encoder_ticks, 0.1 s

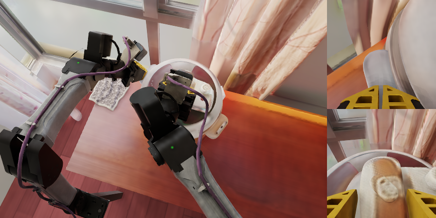R joints 51 112 111 -38 49 30, 416 33 320, 91 -8 -40, -8 -100 0, 47. L joints 0 109 95 -36 39 20, 487 179 221, 51 -62 -60, -64 -74 23, 0. Camera 151 -2 839, 34 11 -93, 31 -95 0
2629,3317,3316,1619,2611,2391,47,2049,3283,3128,1636,2489,2277,0

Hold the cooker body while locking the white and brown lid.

2629,3294,3262,1628,2601,2408,1,2042,3298,3114,1610,2474,2273,0
